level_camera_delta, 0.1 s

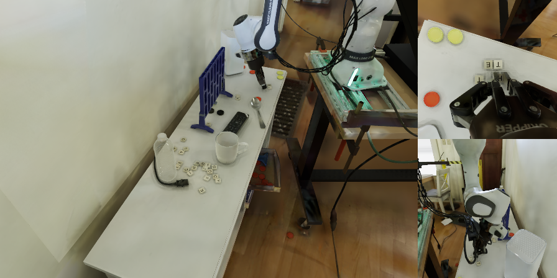R 257 806 1214, 38 93 -1, -4 0 -100, 17. Camera 825, -1 69 72, 100 1 0

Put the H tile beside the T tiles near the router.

R496503502500500501483
